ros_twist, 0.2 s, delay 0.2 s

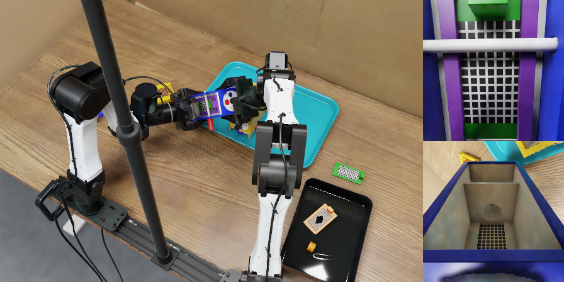R 382 67 177, -11 80 -60, -57 -54 -62, 70. L 380 122 131, 77 -62 -15, -56 -54 -62, 70. Camera -259 -285 1067, 48 29 -83, 51 -86 -1

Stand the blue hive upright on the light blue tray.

right_twist: {linear: {x: -0.001, y: -0.003, z: -0.007}, angular: {x: -0.01, y: 0.01, z: 0.00}}
right_gripper: {position: 0.029}
left_twist: {linear: {x: 0.002, y: 0.000, z: 0.007}, angular: {x: 0.01, y: -0.03, z: 0.00}}
left_gripper: {position: 0.090}
